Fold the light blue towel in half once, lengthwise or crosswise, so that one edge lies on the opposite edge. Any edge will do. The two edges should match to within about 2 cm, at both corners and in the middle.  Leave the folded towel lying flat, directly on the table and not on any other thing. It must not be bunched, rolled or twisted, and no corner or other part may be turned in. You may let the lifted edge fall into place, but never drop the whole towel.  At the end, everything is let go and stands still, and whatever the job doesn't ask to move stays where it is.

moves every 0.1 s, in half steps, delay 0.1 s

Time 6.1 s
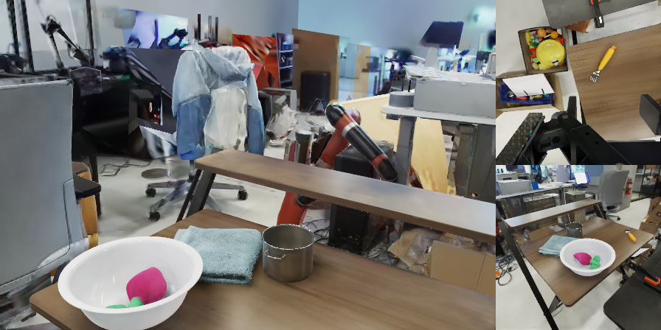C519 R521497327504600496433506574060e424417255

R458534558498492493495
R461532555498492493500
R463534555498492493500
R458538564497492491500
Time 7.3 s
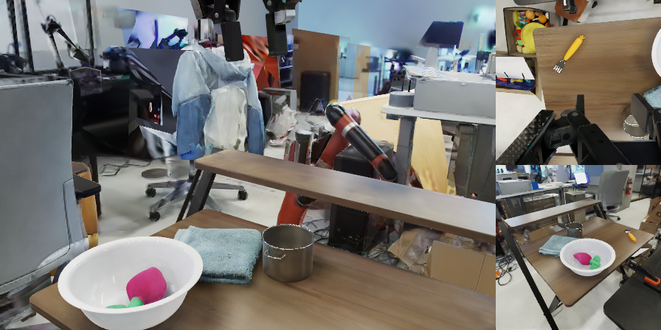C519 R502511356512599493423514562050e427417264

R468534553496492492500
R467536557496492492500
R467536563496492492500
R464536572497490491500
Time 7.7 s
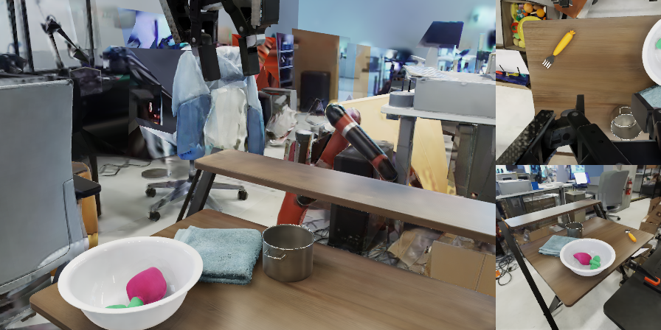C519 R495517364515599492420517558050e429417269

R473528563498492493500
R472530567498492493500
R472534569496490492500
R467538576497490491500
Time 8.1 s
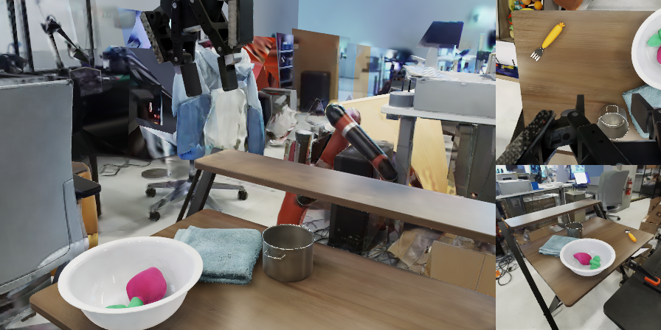C519 R490522373518598492418520553050e431418274

R473532565498492493500
R472534569498492493500
R471536570498490493500
R467540577497488491500
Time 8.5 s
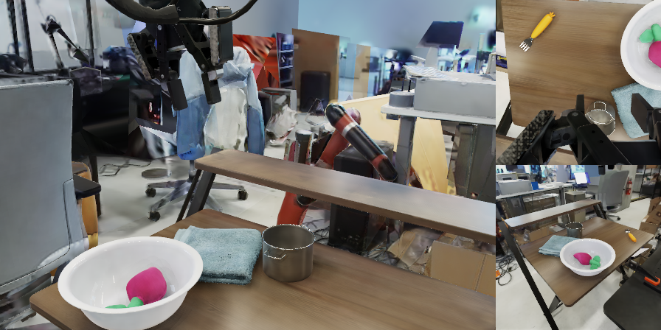C519 R484528382521597491415523548050e434420281

R473534565498492493500
R472538569498492493500
R471542570498490493500
R468546578497488491500
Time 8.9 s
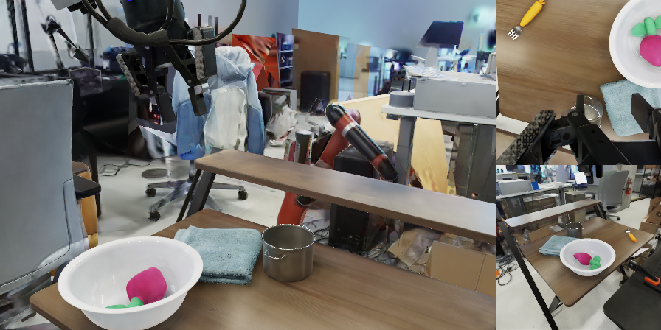C519 R479533390525596491414526543050e437422289

R472538567498492493500
R472542569498492493500
R473544571498490493500
R469550576497488491500
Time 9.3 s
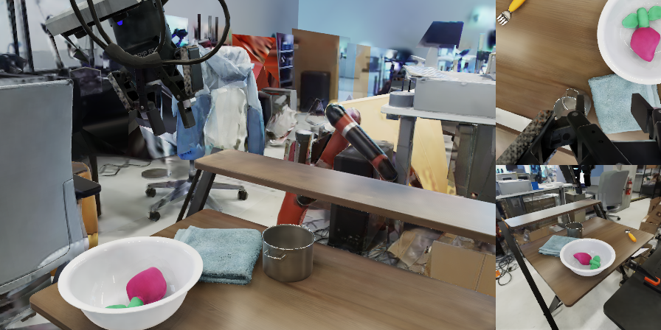C519 R474540399528596491412529537050e439426297

R475542563498492493500
R473548565498492493500
R474550567496490492500
R472556573497488491500
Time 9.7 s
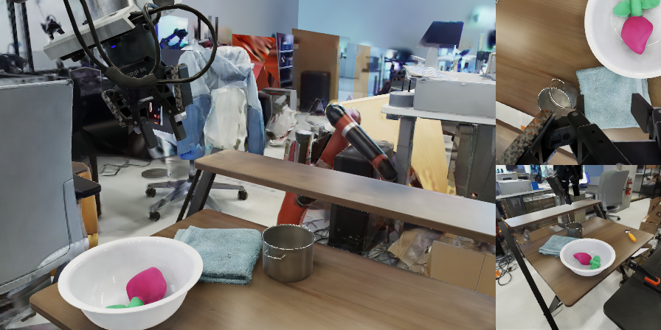C519 R469547407531595492411532532050e441431306

R476546560496492492500
R478552560496492492500
R481556559495490490500
R482562563495488490500
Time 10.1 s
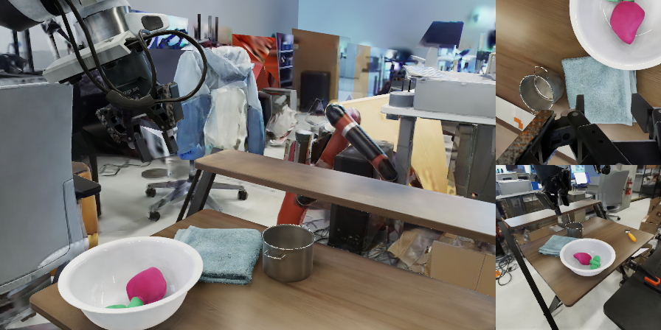C519 R465555416534594493410535526050e441437314

R485552552495492490500
R490560549495492490500
R495564549495492488500
R497570549495492488500
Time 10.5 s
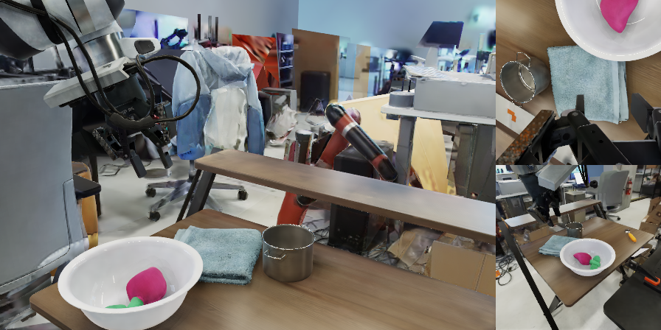C519 R461564423537593494409537519050e441445322

R497560541495494490500
R502558532497494491500
R508550526499496491500
R513544519499498491500
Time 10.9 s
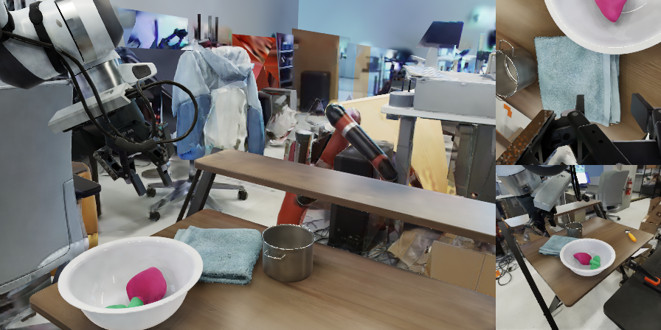C519 R459574428539592493409540515050e441453328

R513538519500498494500
R511532518500498494500
R509526518502498494500
R508522515502498494500
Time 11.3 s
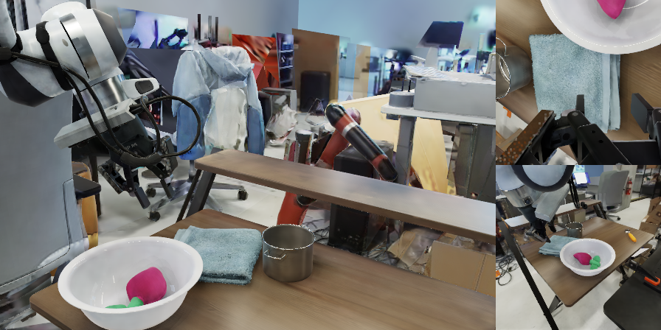C519 R460580429541591492410541513050e441457331

R506520514502498494500
R506518514502498494500
R506518514502498494500
R506514513502498494500
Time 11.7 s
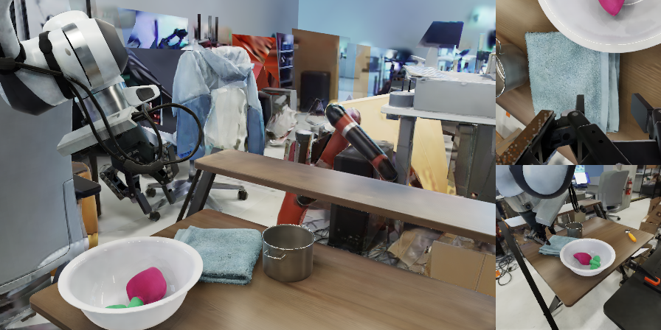C519 R461583429541591492410542512050e441460333

R507510511502498494500
R505504510
R505502510
R505500510
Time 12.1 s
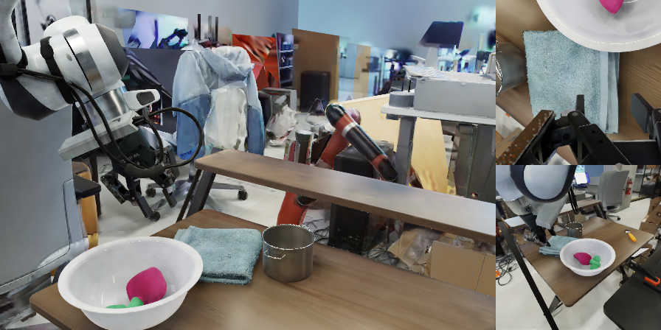C519 R461584430542591493410542512050e440461333

R506500508
R504502506
R501502504
hold
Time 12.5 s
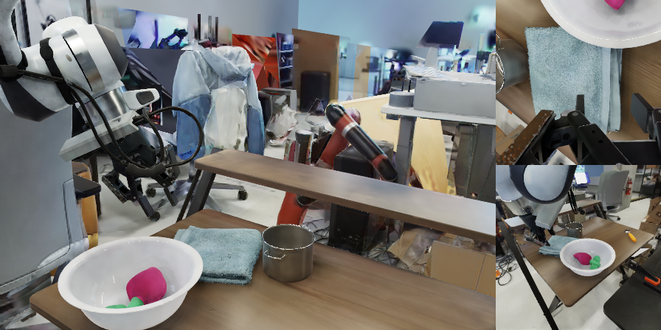C519 R461584431543590493411544511050e440461334

hold
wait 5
R505524504
R508546507
R513568513500498500500
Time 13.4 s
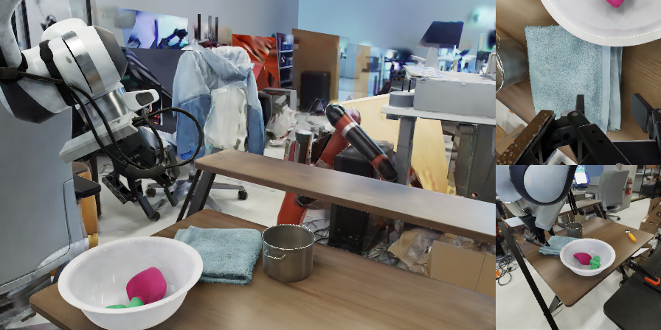C519 R462585431544590494411544512050e440462334

R513576513
R510568514
R508556513
R506542514
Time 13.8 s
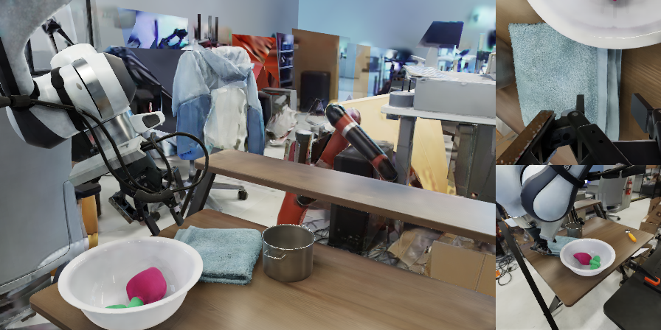C519 R464595432543590494411544511050e440469337

R504532514
R503526511
R501520509
R502518507
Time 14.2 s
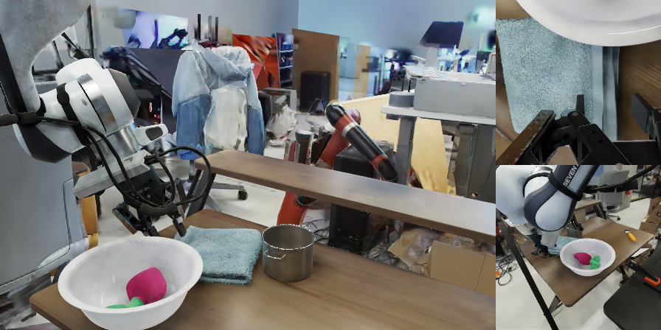C519 R464601433543590494411544511050e440473339

R503518505
R503518503
R503518503
R501512503502500501460
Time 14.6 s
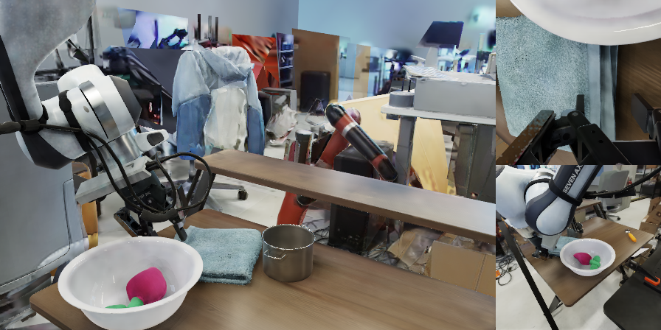C519 R464603433544590494411544511050e440476339

R501506503502500501460
R501502503500500500460
R501500503500500500463
R500500500500500500473
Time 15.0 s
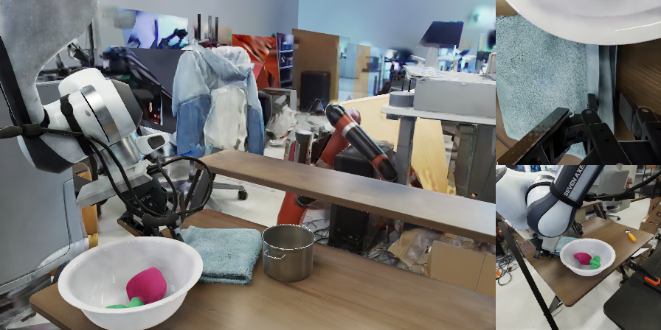C519 R465604433543590494411544511023e440476340

R500502500500500500482
R499502497500500500490
R501502498500500500491
R501502498500500500491
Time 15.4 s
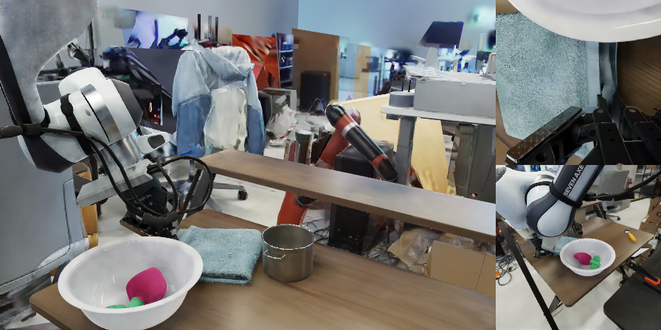C519 R465604434543590495411544511009e441476340

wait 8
R501490503500504506491
R501480509502508513491
R506458513504514527491
R512438516505518542491
R522420511507514551491
R529408507507508555491
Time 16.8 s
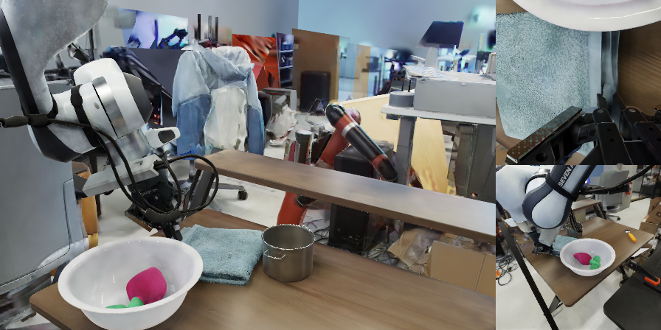C519 R466601435534594494408535519009e445475338

R535408497509502556491
R533412488509498556491
R535424478510496554491
R538432472509496551491
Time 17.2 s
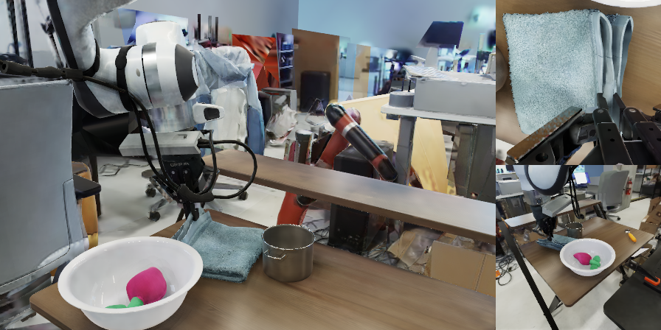C519 R475590437510599498403510524009e457471332

R543444470510494547491
R548452469509494545491
R548464469509494545491
R548474474507494544491
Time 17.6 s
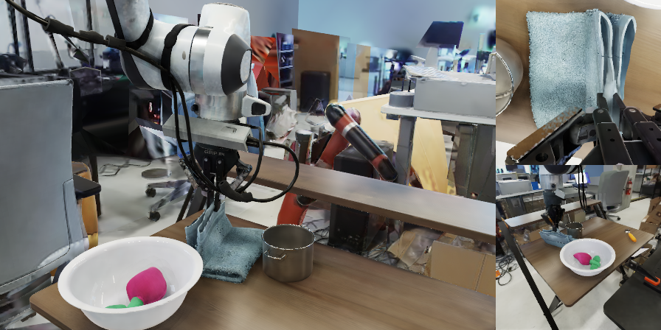C519 R485584434489599503404489525009e469469326

R546484481509494543491
R547492492510494541491
R527492502509494532491
R523494507509494530491
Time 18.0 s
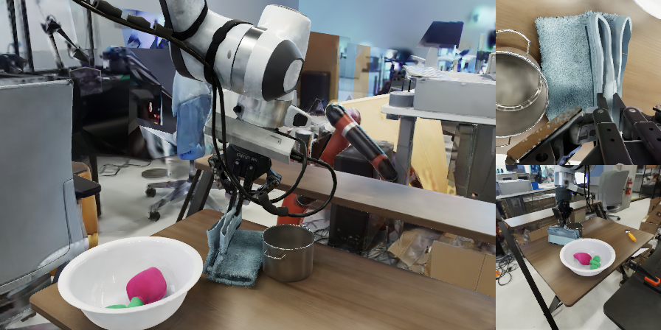C519 R494585429473596505407473524009e477472321

R518492510510494528491
R516488509510496526491
R518488508510496526491
R517488507509496524491
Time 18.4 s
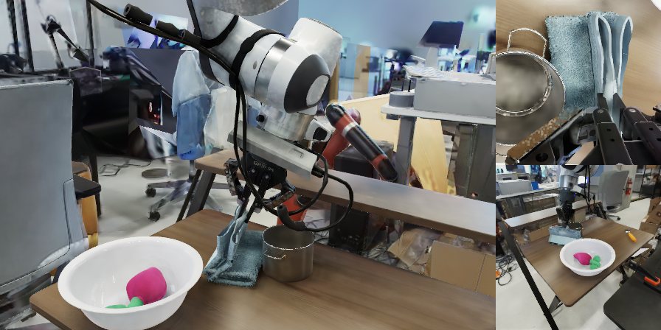C519 R498587428465593507409464523009e481479320

R514486509510496522491
R511484510508496520491
R510484509508496520491
R510484509510496520491
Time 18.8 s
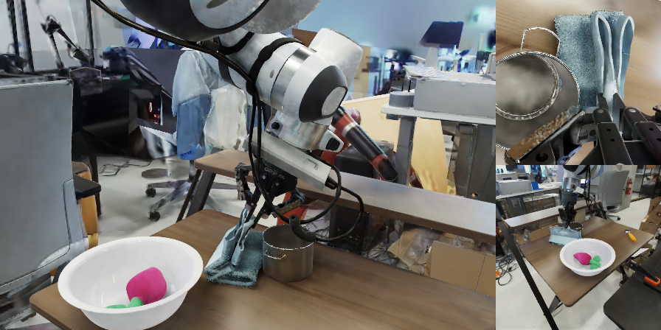C519 R501589427460591508412459523009e483484320

R510484508510496520491
R508482509509496518491
R506478508510498516491
R501474509508498513491
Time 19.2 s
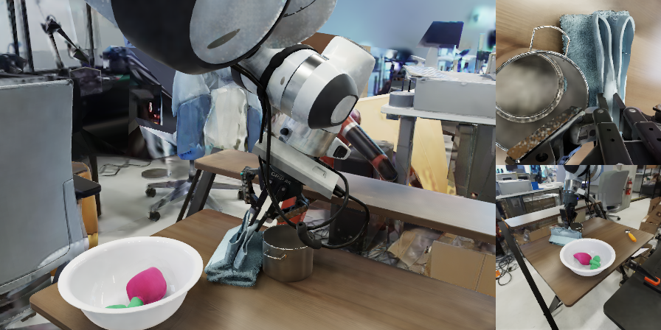C519 R503591427456590508413456522009e483487320

R498472508508496513491
R498470508506496513491
R498470508507496511491
R500476506506498508491
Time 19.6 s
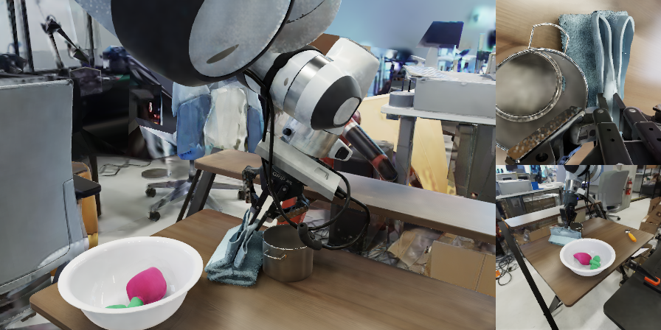C519 R502590428454588509414453521009e484489320

R501484503504498506491
R500494500
hold
R496504499
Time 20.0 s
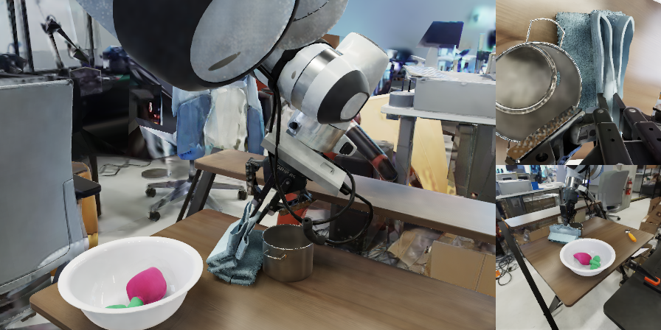C519 R503587428451586511416450519009e484489320

R496504499
hold
hold
hold
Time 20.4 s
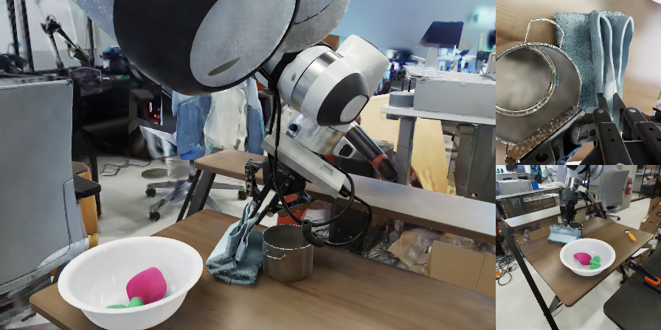C519 R502588428450586511416449519009e484490320

hold
R500498500501500498514
R500498500501500498513
R500498500501500498513
hold
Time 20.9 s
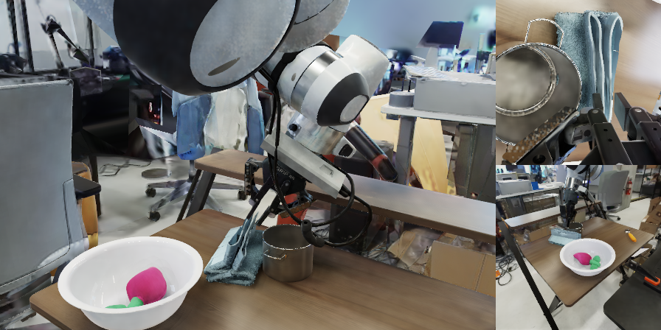C519 R502588428450586511416449519020e484490320

hold
hold
hold
hold
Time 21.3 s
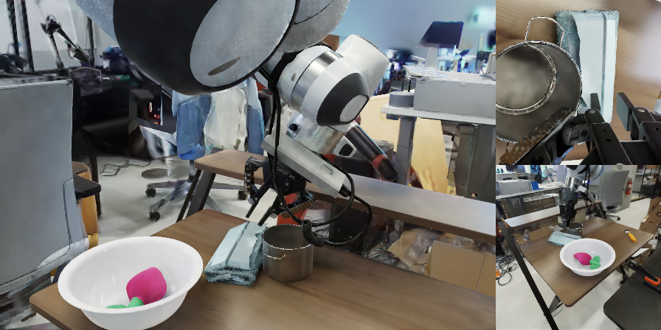C519 R503587429451586511416449519023e484489320

hold
R501500496
R501502496
R510484495
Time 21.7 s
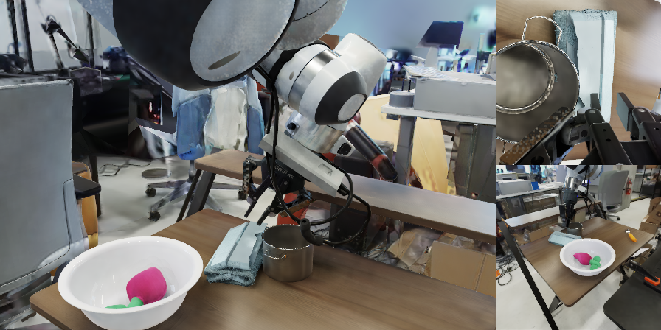C519 R502587429451586511416450519023e484489320

R520468492
R524438491
R525414489
R517396487
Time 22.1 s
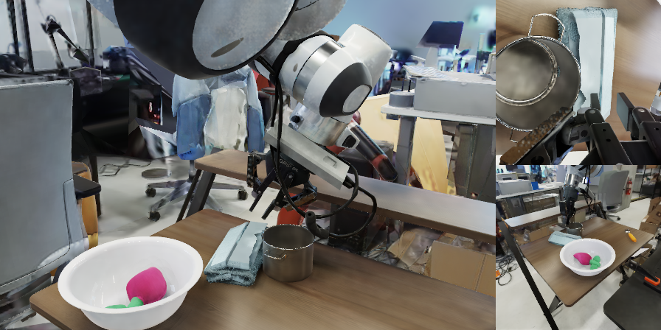C519 R505583429452587512415451519023e484486319

R510388489
R501420490496500505500
R494454492496500505500
R490484492496502507500
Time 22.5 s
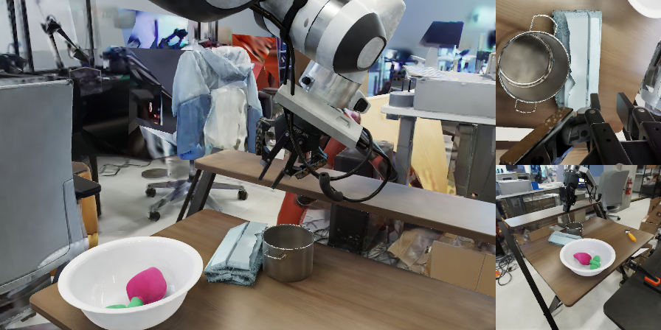C519 R508568428453588512414452517023e484480317

R489500494496502507500
R489502494496504507500
R490500497496504507500
R494500498496504505500
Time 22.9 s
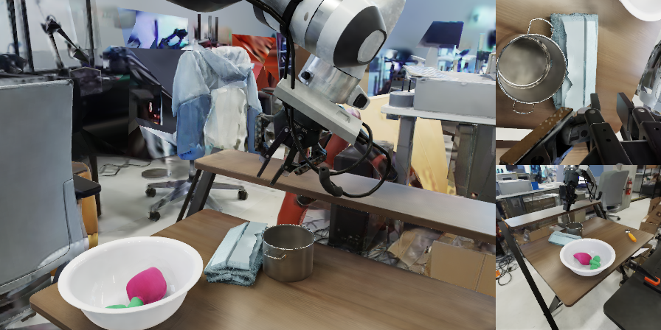C519 R507567427452587511415451518023e484479317

hold
R501498504
R500498506
R502500507
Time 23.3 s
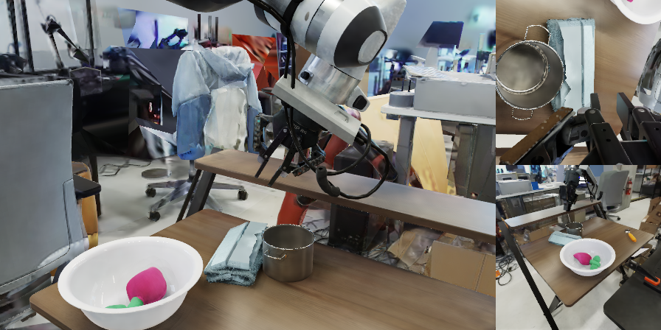C519 R507567427451587510416450520023e484479317

R502500507
R503500505
R503500505
hold
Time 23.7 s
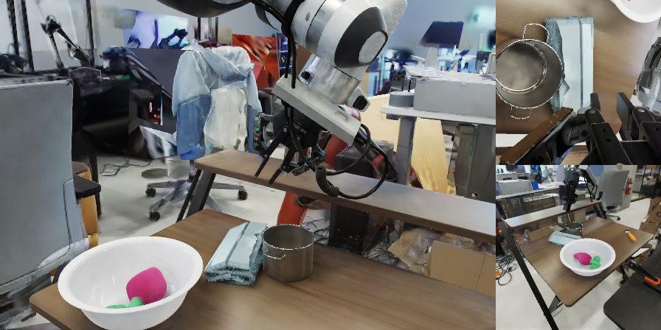C519 R507567427451586511416450520023e484479317

hold
hold
hold
hold
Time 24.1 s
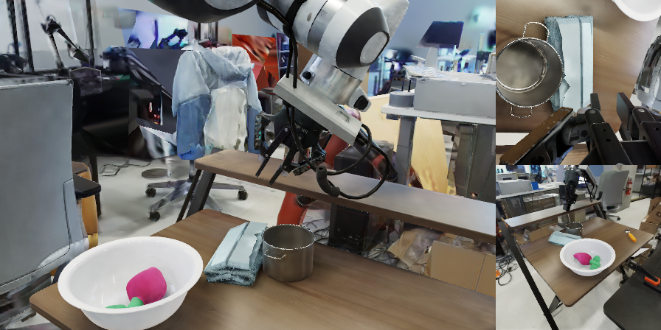C519 R507567427450586511416449520023e484480317

hold
hold
hold
R503502499
R503502497
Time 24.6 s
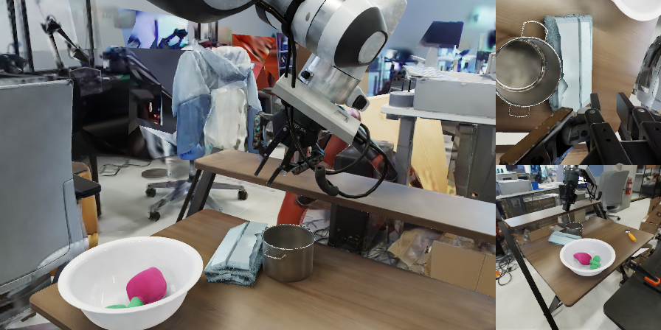C519 R506567428450586511416449520023e484480317

R503502497
R503502497
R503502497
R503502497
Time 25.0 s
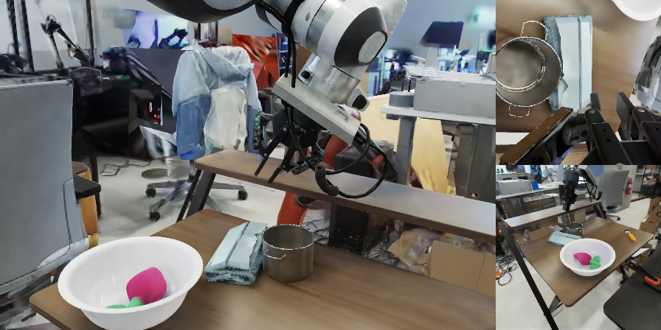C519 R506567428451586511416449520023e484480317

R503502497
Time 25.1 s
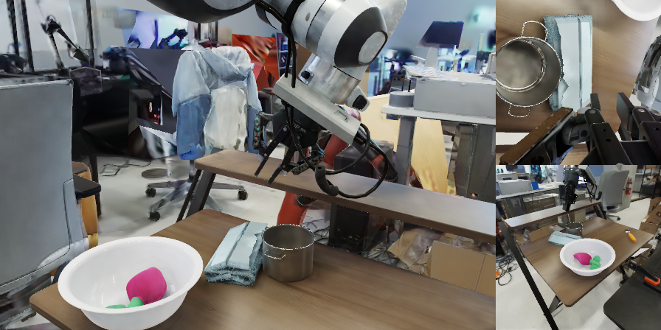C519 R506567428451586511416449520023e484480317

done
